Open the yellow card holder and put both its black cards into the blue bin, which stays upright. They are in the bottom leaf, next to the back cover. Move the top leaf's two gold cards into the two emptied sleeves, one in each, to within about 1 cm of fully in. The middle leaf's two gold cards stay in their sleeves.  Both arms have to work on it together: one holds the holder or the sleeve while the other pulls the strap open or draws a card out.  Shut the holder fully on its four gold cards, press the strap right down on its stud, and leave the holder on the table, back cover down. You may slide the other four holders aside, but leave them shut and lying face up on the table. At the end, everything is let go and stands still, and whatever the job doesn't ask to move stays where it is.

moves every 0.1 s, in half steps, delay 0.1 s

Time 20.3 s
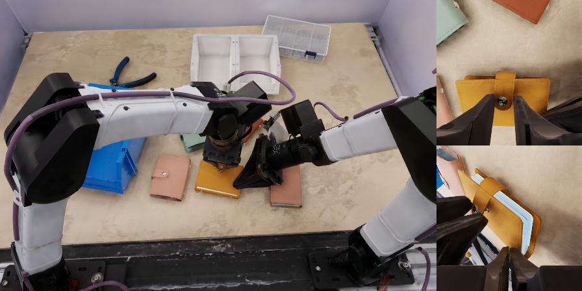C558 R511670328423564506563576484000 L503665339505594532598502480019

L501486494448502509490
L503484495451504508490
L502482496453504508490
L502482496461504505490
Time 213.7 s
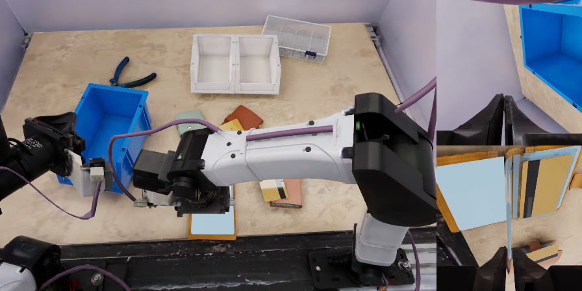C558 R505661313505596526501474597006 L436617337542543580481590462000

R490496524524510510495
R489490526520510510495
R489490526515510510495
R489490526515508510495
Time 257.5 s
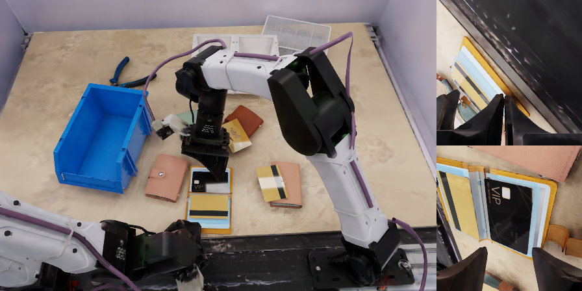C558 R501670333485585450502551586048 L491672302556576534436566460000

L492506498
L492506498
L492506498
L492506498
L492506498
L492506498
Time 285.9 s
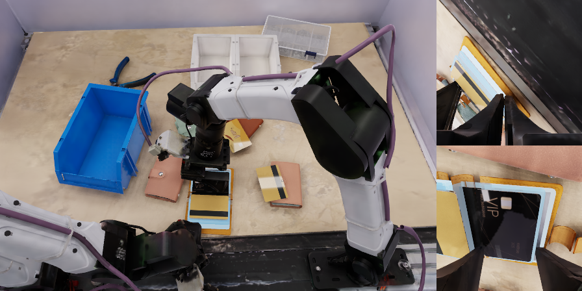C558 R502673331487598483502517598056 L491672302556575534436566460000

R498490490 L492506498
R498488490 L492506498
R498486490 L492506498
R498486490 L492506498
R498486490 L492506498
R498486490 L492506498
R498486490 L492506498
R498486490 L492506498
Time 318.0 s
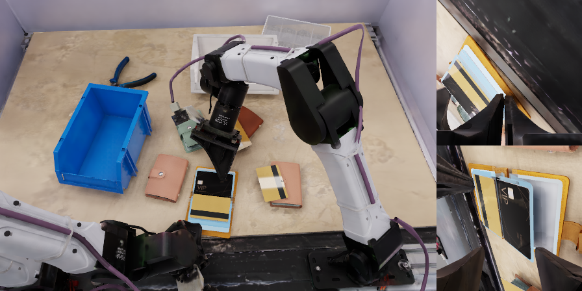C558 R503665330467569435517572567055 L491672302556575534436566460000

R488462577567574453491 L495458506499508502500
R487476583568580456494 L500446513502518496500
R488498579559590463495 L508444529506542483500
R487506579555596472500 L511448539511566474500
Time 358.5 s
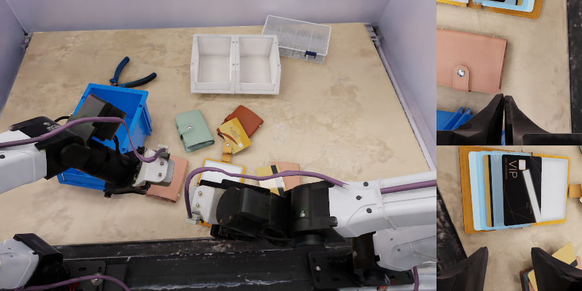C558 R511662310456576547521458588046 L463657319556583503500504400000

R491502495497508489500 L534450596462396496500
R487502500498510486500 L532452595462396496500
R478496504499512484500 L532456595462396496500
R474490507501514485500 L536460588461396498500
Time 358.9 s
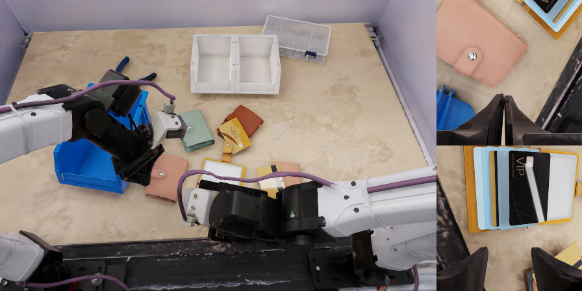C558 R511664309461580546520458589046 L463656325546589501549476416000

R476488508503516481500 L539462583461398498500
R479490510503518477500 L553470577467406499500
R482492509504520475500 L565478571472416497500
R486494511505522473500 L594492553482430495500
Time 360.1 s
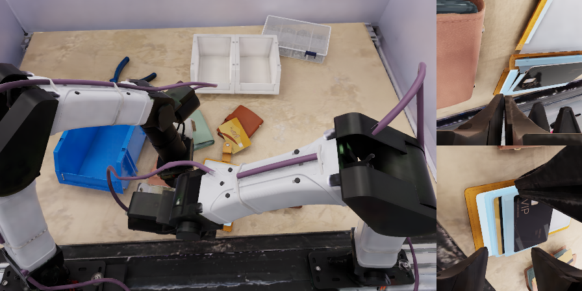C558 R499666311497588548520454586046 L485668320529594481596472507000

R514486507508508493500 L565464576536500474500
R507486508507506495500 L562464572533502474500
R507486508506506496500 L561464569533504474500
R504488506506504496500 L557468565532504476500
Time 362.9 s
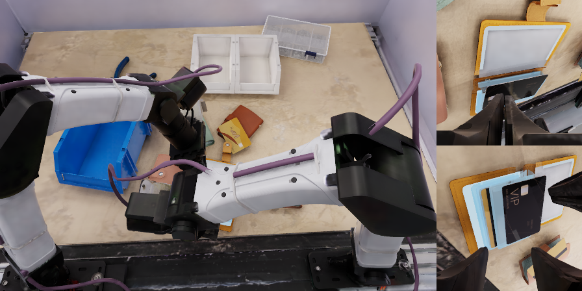C558 R501664312502586551522449583046 L493665330540591496592460502000

L504540502
L504538502
L504532502
L504526502
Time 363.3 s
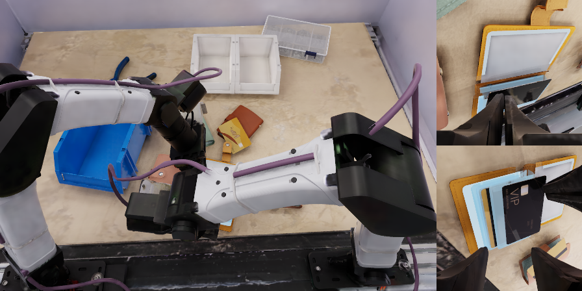C558 R501664312502586551522449583046 L493667330540591496592460502000

L504524502
L503524499
L503524499
L501522498
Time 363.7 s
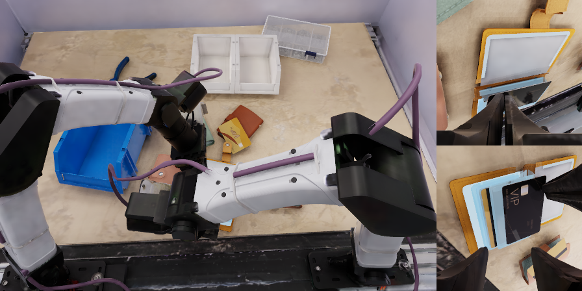C558 R501664312502586551522449583046 L494667330541591496591460502000

L501514498
L500506500
hold
hold
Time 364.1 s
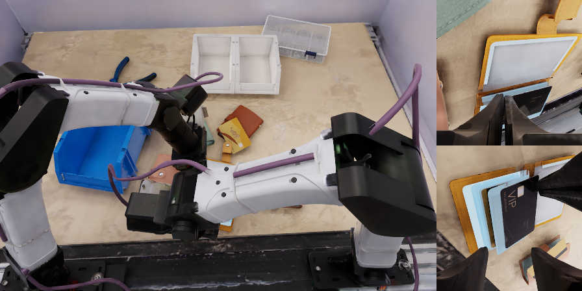C558 R501664312502586551522449583046 L494670330540591495592460503000

hold
hold
hold
L498500495
L497500492
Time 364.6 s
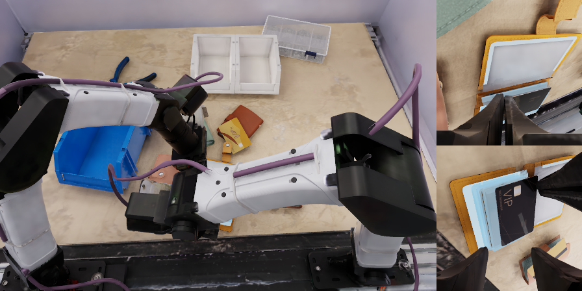C558 R501664312502586551522449583046 L494670330540591496592460503000

L497504489
L498504490
L501504494
L503504495
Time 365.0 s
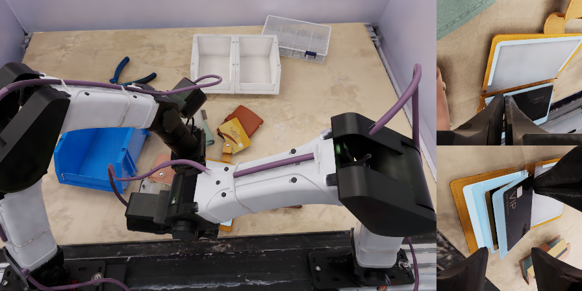C558 R501664312502586551522450584046 L493671329540592495592460503000

L503502495
L502500496
L502498496
L500498496
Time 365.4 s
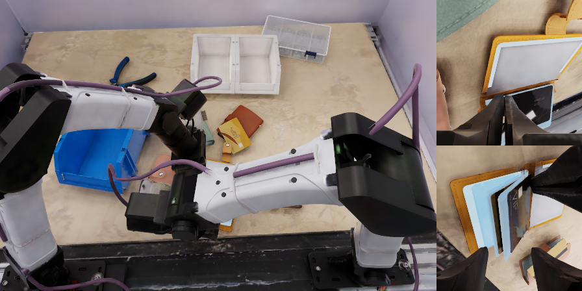C558 R501664312502586551522450584046 L493672329540591495592460503000

L500498496
L500498496
L500496496
L500496496
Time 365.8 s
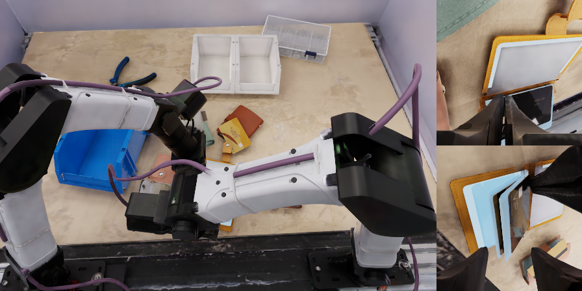C558 R501664312502586551522450584046 L493672329540591495591460503000

L499496497
hold
L498496499
L498496499
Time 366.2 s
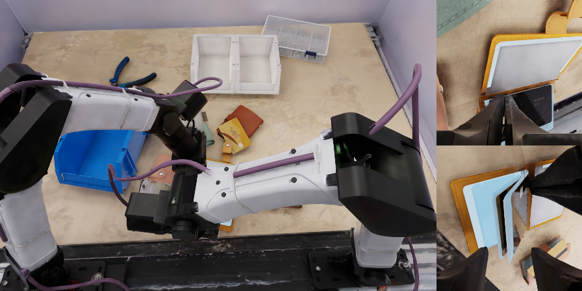C558 R501664312502586551522450584046 L493672328540591495592460503000

L500496500
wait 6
R501494498513500496500
R501490498527500491500
R500484500539502486490
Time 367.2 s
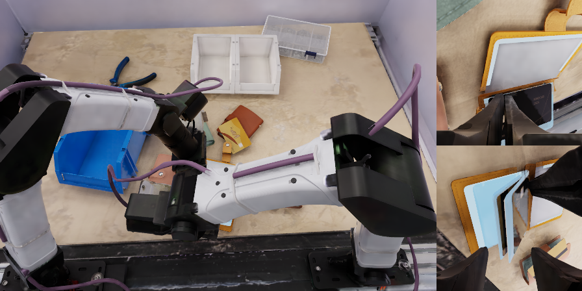C558 R500664312502585552521449583046 L493672328540592495592460503000

R504480505548506486490
R512478520541508490492
R517478529532510494500
R517478529523508498500
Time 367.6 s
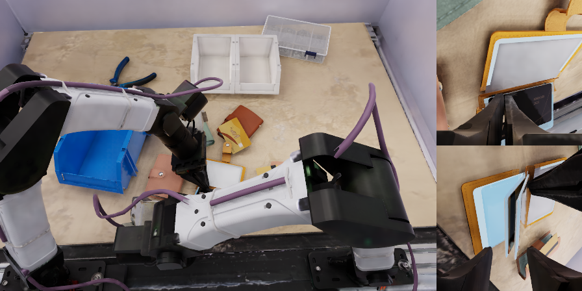C558 R499663310506576564515436575037 L493672328540592495592460503000

R512482524518508500500
R511486519513506500500
R510488516512506499500
R510490516510506498500
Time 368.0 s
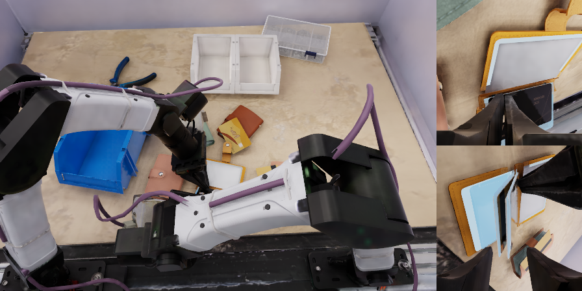C558 R500662311507573568516432572037 L493672328540592495592460503000

R508490515509504500500
R507492513509504500500
R506494510506504501500
R505498507
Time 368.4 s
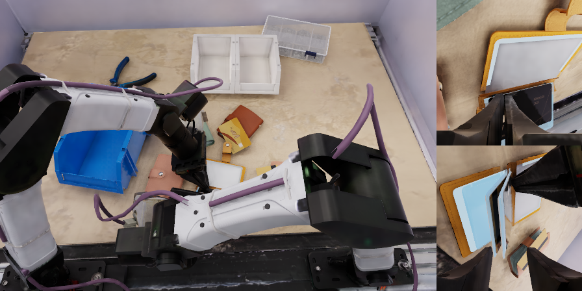C558 R500661312508571570517430569037 L493672328540592495592460503000

R503500504
hold
hold
hold
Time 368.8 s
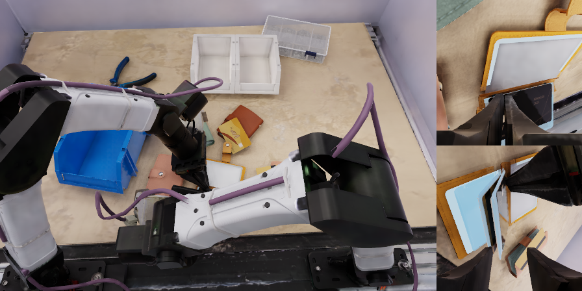C558 R501661313509570571518429568037 L493672328540592495592460503000

hold
R502504501
R502506505
R503508508
R503512511
R503514511
R504516509
R504516509499496497500
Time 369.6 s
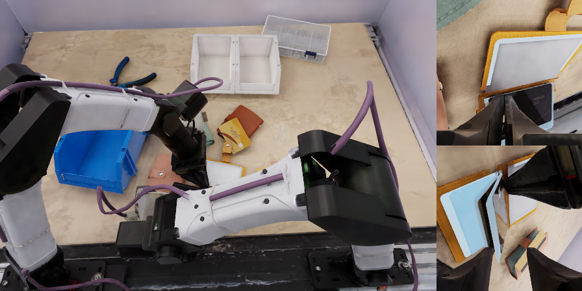C558 R501661314509570571520429568037 L493672328540592495592460503000

R504514509499494497500
R504512509499496497500
R507512513
R506506514
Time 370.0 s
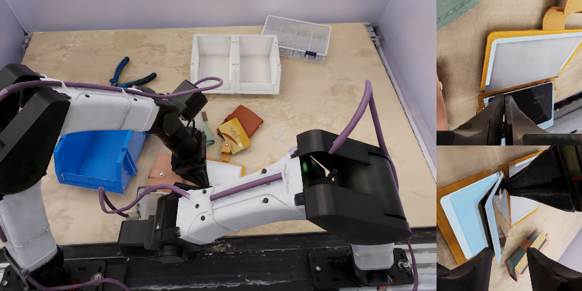C558 R501662315509570571519429568037 L493672328540592495592460503000

R508502515
R507502513
R506502510
R504502509
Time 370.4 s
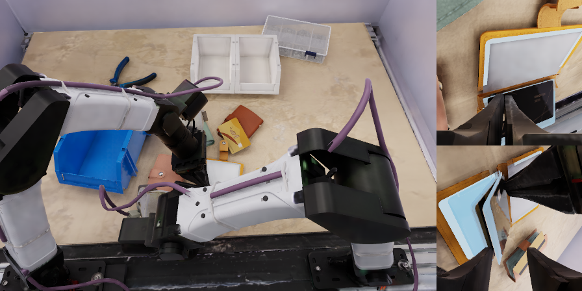C558 R502662316510570571518429568037 L494671328540592496592460503000

R504502509
R504502509
R504500509
R503498508
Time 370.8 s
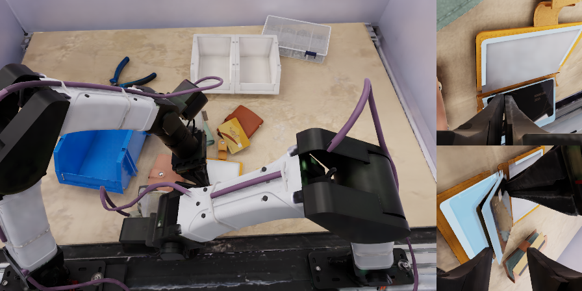C558 R502663316510570570517429568037 L494671328540591496592460502000

R502496505 L497502496
R502496505 L497502496
R502496505 L497502496
R502496505 L497502496
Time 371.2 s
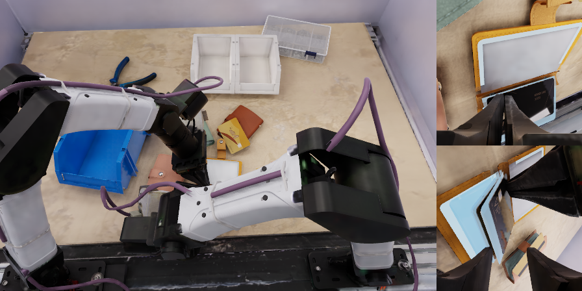C558 R502663316510570570517429569037 L494671329540591496592460502000

R502496505 L497502496
R500496504 L497502496
R501496503 L499502497
R501496503 L497502496
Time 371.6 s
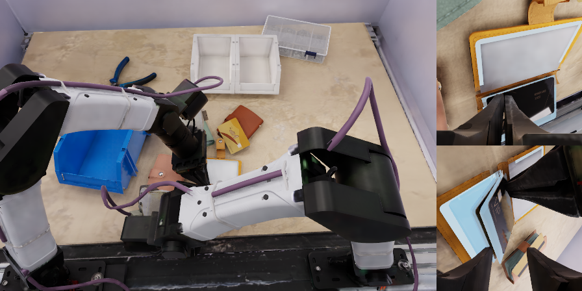C558 R502663317510570570517429569037 L494671329540591496592460502000

R501496503 L497504496
R499496502 L497504496
R499496502 L497502496
L497504496
L497504496
L497502496
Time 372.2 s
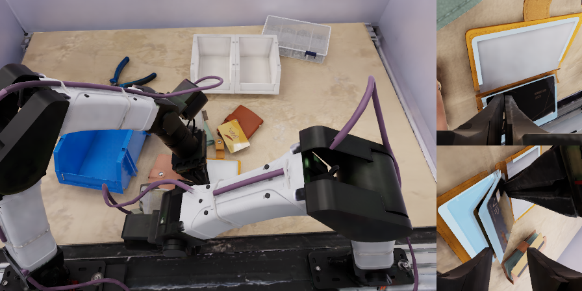C558 R502663317510570570517429568037 L494671329540591496591460502000

L499502497
L499502497
L499502497
L497502496
R497496496
R496494494
R496492491
R493490487
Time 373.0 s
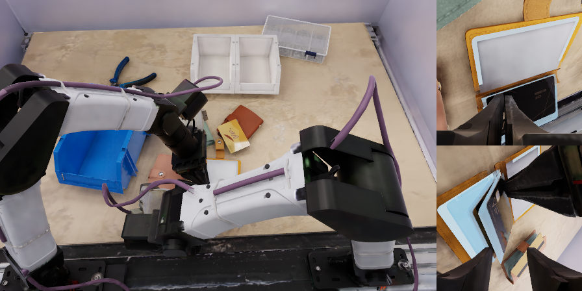C558 R502663317510570570517429568037 L494671329541591496591460502000

R493490487
R493490487
R494490490
R494490490
R494492490
R494494490
R496498491
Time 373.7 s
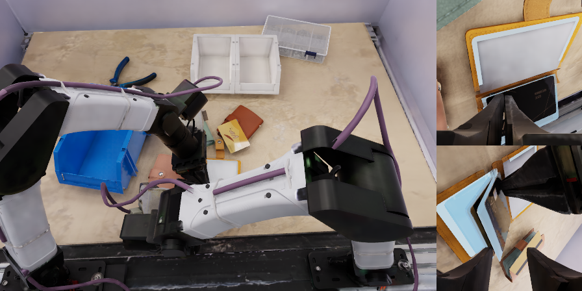C558 R502661317510570571518429568037 L494671329541591496591459502000

R497500496
hold
hold
hold
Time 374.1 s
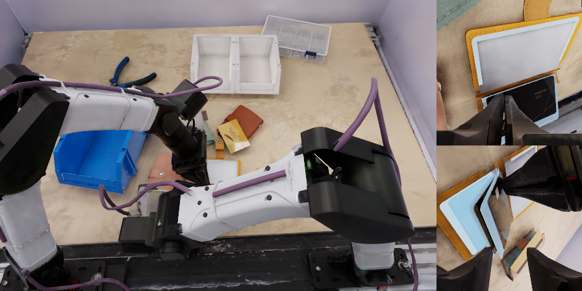C558 R502661316509570571518429568037 L494671329541591496591459502000

hold
R502502496498492499500 L501500503
R505500496498486499500 L501502507
R505500494498478499500 L501500507
R511502492498474499500 L502500510
R509504491499472497500 L502500510
R506508492499470497500 L502500510
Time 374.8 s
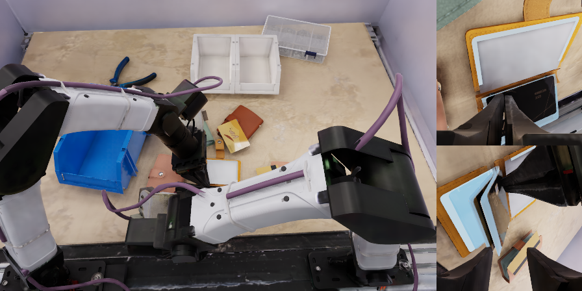C558 R503660315503570571514429569037 L494671329541591496591459502000

R503510495500478496500 L503500508
R502510496500484496500 L503500508
R498510499499490497500 L503500508
R503512499500492496500 L503500508
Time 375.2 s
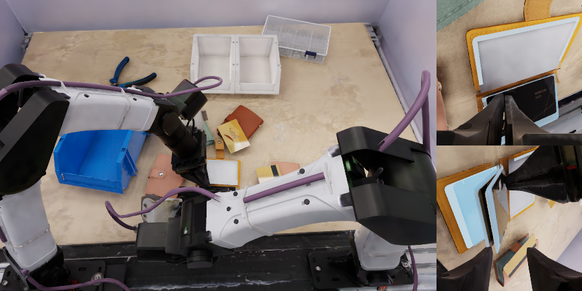C558 R503659314498570571508429570037 L494671329541591496591459503000

R505512498500494496500 L503500508
R507512499498494495500 L503500508
R505510498499496497500 L504500506
R503506499 L504498506
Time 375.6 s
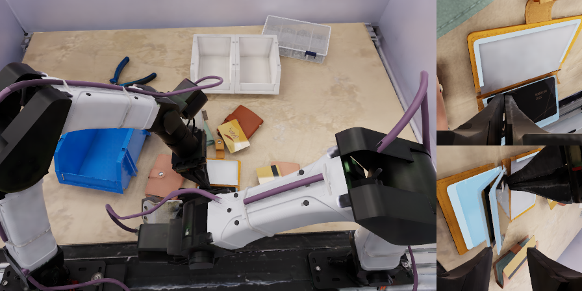C558 R503660315497570571505429570037 L494671329540591495592460503000

L502498505
L503498504
L503498504
hold
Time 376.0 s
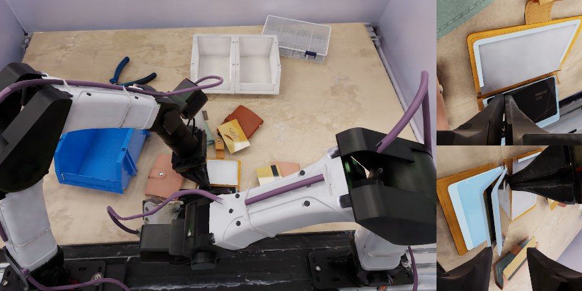C558 R503661315496570571505429570037 L494671329540591495592460502000

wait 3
L501496503
L500496504
L500496504
L500496504
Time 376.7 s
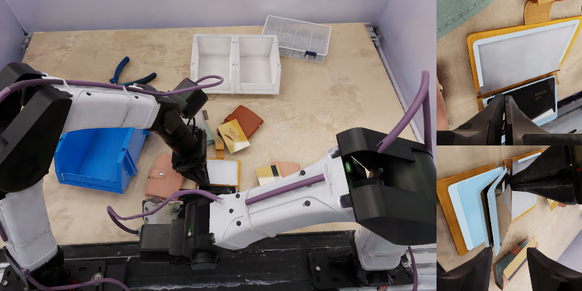C558 R503661315496570571505429570037 L494671329540592495592460502000

hold
hold
hold
hold
